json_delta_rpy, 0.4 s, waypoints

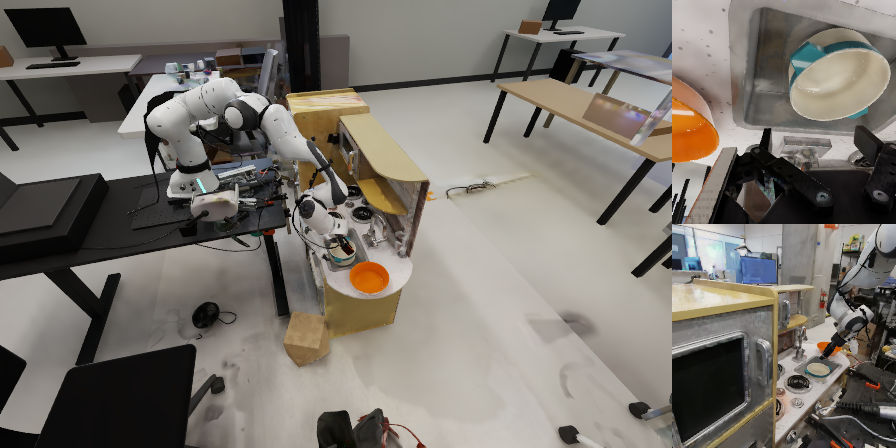R 594 -374 53, 48 18 -86, -28 96 4, 87. Camera 339 -1246 999, 17 72 -67, 97 -23 0

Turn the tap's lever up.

{"arm": {"position": {"x": 88.5, "y": 16.5, "z": 23.6}, "rotation": {"roll": 4.3, "pitch": -22.8, "yaw": -0.3}, "grip": 1.00}}
